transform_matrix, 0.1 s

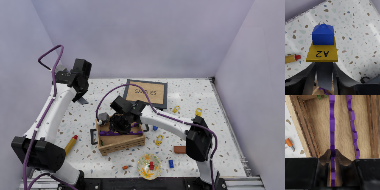R 233 117 131, -1 53 -85, 100 3 1, 8. L 362 331 277, 45 58 -68, 83 -56 7, 28. Camera -110 21 871, 62 -2 -78, -2 -100 2
right matrix: -0.035 0.999 -0.006 0.233 0.850 0.033 0.525 0.117 0.525 0.014 -0.851 0.131; gripper: 0.008
left matrix: 0.339 0.827 0.449 0.362 0.597 -0.558 0.577 0.331 0.727 0.072 -0.683 0.277; gripper: 0.028

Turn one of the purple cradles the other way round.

right matrix: -0.099 0.995 -0.025 0.235 0.831 0.097 0.547 0.122 0.547 0.033 -0.837 0.124; gripper: 0.000
left gripper: 0.000
